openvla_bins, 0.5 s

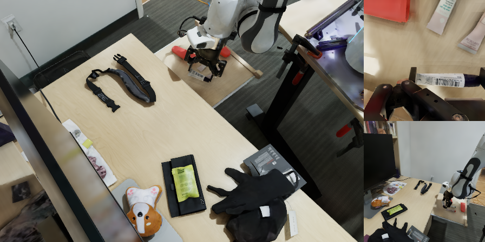R 69 -173 1049, -19 52 83, 89 44 -8, 82. Camera 832, 0 -45 -89

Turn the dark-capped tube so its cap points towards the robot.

160 130 125 143 102 59 200
